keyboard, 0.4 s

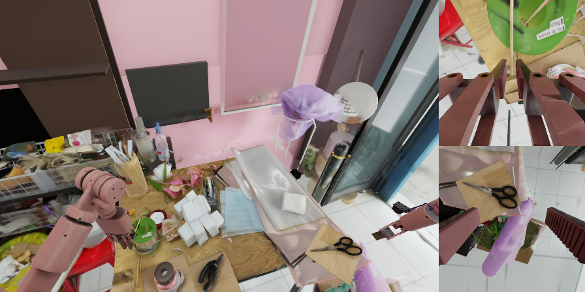R 524 631 344, -11 97 23, 91 0 41, 81. L -311 704 337, 1 100 0, 100 -1 -7, 13. Base. Camera 823, 0 63 78, 100 0 0

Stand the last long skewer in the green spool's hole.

L> d1 f8 s3
